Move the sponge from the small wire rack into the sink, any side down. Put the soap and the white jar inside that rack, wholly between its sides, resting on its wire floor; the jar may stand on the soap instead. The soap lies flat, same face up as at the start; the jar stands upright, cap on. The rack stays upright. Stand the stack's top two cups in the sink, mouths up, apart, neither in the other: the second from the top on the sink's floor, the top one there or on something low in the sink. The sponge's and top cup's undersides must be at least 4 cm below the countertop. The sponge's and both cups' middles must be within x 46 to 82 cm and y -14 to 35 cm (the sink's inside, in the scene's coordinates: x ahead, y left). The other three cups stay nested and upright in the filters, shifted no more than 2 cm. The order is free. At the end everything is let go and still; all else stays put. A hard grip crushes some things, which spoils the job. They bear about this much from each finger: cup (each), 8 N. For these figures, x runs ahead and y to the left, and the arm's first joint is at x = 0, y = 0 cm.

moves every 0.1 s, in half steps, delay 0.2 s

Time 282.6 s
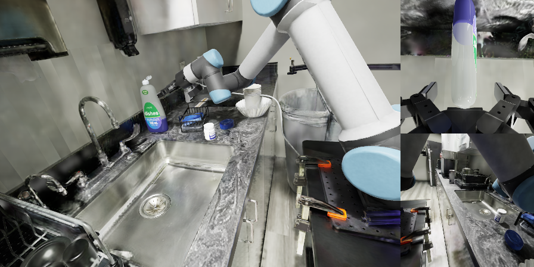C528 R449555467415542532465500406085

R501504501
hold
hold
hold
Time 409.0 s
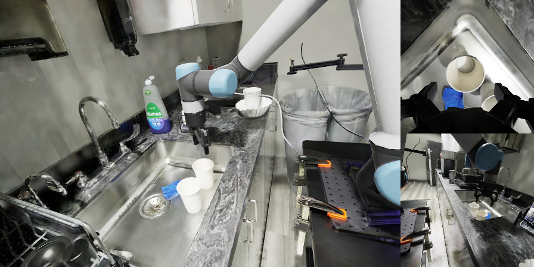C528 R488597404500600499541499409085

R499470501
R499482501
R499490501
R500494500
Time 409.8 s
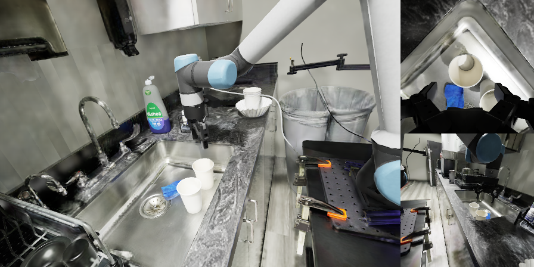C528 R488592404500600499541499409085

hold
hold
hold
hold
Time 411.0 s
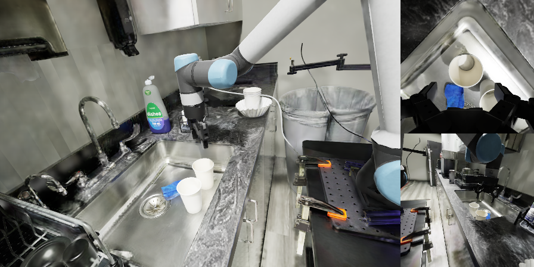C528 R488592404500600500541500409085

done
